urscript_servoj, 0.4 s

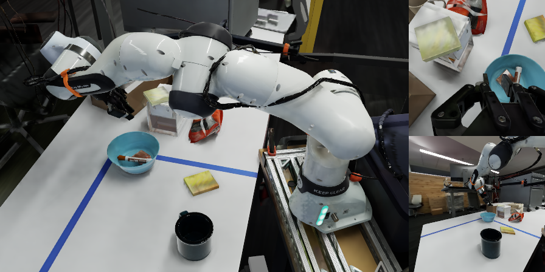R joints -6 65 -45 -60 19 87 -40, 395 509 165, 2 -56 -83, -100 3 -5, 30. Camera -671 390 987, 74 -9 -66, -12 -99 0
servoj([-0.1004, 1.1325, -0.7913, -1.0499, 0.3269, 1.5229, -0.7016])
rq_move(168)

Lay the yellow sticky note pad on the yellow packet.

servoj([-0.0774, 1.0846, -0.8402, -1.1204, 0.1709, 1.5971, -1.0011])
rq_move(166)
